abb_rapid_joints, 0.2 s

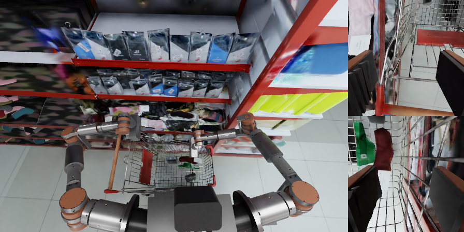R joints -20 89 -20 -69 65 57 6, 396 -92 297, 20 9 -98, 98 -6 20, 40. L joints -148 -55 159 -118 -62 95 3, 439 265 570, 10 -9 -99, -99 0 -10, 49. Camera 25 55 1538, 48 -2 -88, -4 -100 0
T_ROB_R: MoveAbsJ [-19.5,88.8,-20.4,-68.6,64.7,57.1,5.7], vmax, fine, tool0;
T_ROB_R: g_MoveTo 40.4;
T_ROB_L: MoveAbsJ [-148.0,-54.7,158.8,-117.9,-62.0,95.5,3.2], vmax, fine, tool0;
T_ROB_L: g_MoveTo 49.3;

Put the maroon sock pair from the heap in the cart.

T_ROB_R: MoveAbsJ [-19.5,88.9,-20.0,-66.2,65.4,56.9,3.5], vmax, fine, tool0;
T_ROB_R: g_MoveTo 40.5;
T_ROB_L: g_MoveTo 49.8;
